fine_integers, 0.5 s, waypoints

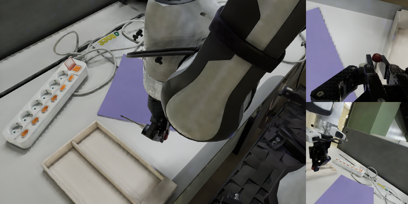R 320 100 102, 3 1 -100, -18 98 0, 18. Camera 114 350 608, 44 -46 -77, -73 -69 0
32042,10038,10247,-2848,30986,103,1834

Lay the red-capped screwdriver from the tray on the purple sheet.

39501,-2353,6442,-2890,29654,158,12
